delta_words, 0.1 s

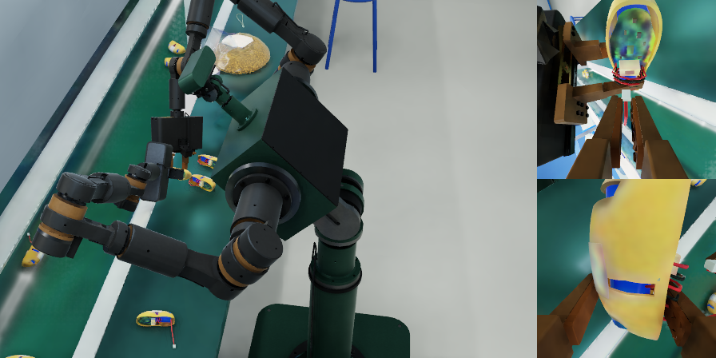R -243 1170 1550, -1 87 -50, -75 -34 -57, 36. L -266 1137 1508, 8 60 80, -14 80 -58, 5. Base. Camera 1331, 0 61 79, 100 0 0

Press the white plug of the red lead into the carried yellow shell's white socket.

R right 0 tipaway 0 close 7 L right 2 down 2 tipaway 0 close 3 B500500500
